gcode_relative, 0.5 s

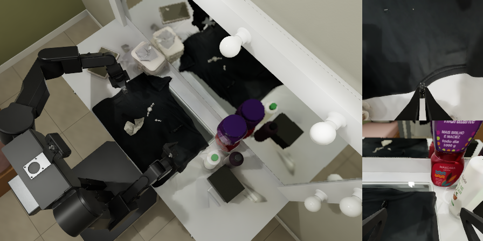R 440 -236 169, 93 -2 -36, -1 -100 2, 99. L 443 273 77, -2 -12 -99, -97 25 -1, 7. Camera 301 -384 1367, 19 22 -96, 75 -66 0

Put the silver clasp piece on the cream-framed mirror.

T2 G91 G1 X3.1 Y109.5 Z14.2 A0.3 B-0.2 C33.3 S0.0
